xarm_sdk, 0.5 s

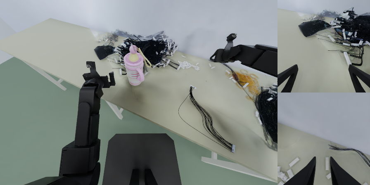R 695 -466 55, 67 -4 -74, -8 -100 -2, 27. L 559 218 62, 94 -1 -33, -1 -100 3, 99. Base. Camera 218 24 437, 50 0 -86, -1 -100 0
right.set_servo_cartesian([695.2, -466.0, 54.9, -178.6, -42.4, -5.7])
right.set_gripper_position(230)
left.set_servo_cartesian([558.8, 218.3, 61.5, 175.0, -70.4, 4.4])
left.set_gripper_position(841)
base.move(0.0, 0.0, 0.0)

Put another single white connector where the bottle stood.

right.set_servo_cartesian([691.7, -478.4, 42.1, -179.3, -42.7, -6.1])
right.set_gripper_position(233)
